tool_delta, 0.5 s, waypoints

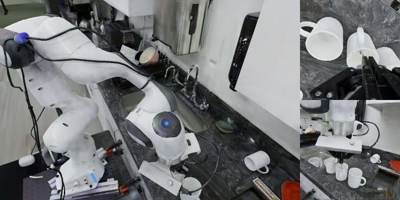R 94 653 424, 16 95 27, -83 -2 56, 1. Camera 949, 1 61 79, 100 -1 0

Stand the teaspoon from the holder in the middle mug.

R500500505502500499523
